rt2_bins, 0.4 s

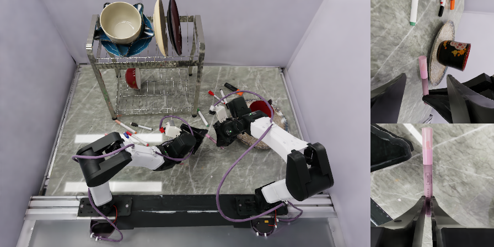R 244 -146 83, 18 51 -84, 69 -67 -27, 10. L 270 -75 89, 79 -43 -43, 32 -32 89, 61. Camera -172 20 956, 50 -3 -87, -1 -100 2

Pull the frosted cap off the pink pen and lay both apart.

0 128 128 128 128 128 128 255 139 116 117 127 130 131 196
